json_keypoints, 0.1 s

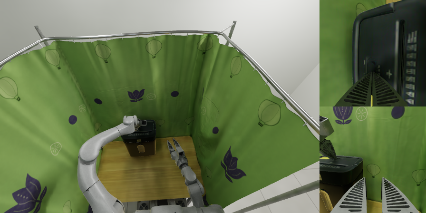R 522 -94 419, 94 24 -24, 24 -97 0, 38. L 700 189 409, 50 0 -87, -87 0 -50, 0. Camera -51 27 1428, 69 -4 -72, -6 -100 -1
{"right": {"points": [409.2, -122.5, 447.3, 515.2, -65.9, 418.5, 529.3, -122.5, 418.5]}, "left": {"points": [640.2, 188.9, 512.7, 691.4, 188.9, 403.7, 708.8, 188.9, 413.7]}}

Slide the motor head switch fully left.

{"right": {"points": [409.2, -122.7, 447.1, 515.1, -65.6, 418.5, 529.5, -123.3, 418.5]}, "left": {"points": [634.9, 190.8, 535.3, 687.9, 189.2, 427.2, 705.0, 189.1, 437.4]}}
